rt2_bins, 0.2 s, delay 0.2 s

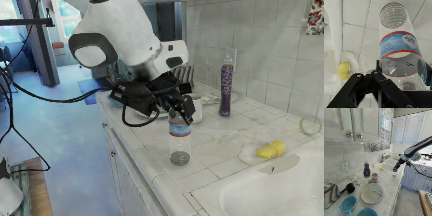R 490 -244 147, 50 6 -87, -14 99 -1, 58. Camera 168 -688 405, 47 79 -38, 85 -53 -6

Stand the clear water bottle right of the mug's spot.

0 126 120 124 128 128 128 205
